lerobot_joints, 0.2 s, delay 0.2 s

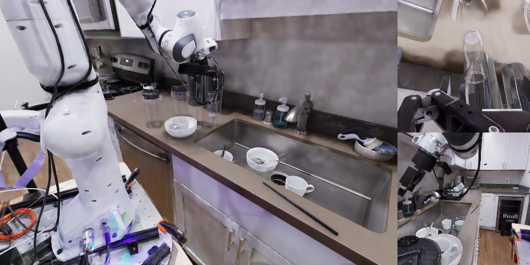R joints -15 -3 40 -134 19 165 -22, 579 263 251, 48 29 -83, -52 85 0, 88. Camera -25 -493 480, 53 71 -47, 80 -60 -1
{"j1.pos": -14.7, "j2.pos": -2.8, "j3.pos": 39.7, "j4.pos": -133.6, "j5.pos": 18.8, "j6.pos": 165.5, "j7.pos": -21.6, "grip.pos": 100}

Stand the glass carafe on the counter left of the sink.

{"done": true}
